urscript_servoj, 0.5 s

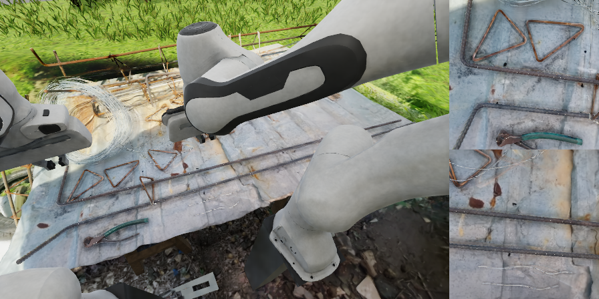R joints 34 -37 4 -163 3 126 79, 257 -113 277, 0 0 -100, 2 -100 0, 17. L joints -10 -40 1 -163 1 123 34, 309 259 289, 0 0 -100, 1 -100 0, 16. Camera -123 0 708, 58 -25 -77, -39 -92 1
servoj([0.5916, -0.6416, 0.0648, -2.8431, 0.0510, 2.2025, 1.3819]) # right
rq_move(199) # right
servoj([-0.1714, -0.6991, 0.0091, -2.8522, 0.0116, 2.1519, 0.6014]) # left
rq_move(204) # left

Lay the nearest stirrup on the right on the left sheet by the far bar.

servoj([0.5911, -0.6287, 0.0652, -2.8362, 0.0509, 2.2061, 1.3827]) # right
rq_move(200) # right
rq_move(202) # left
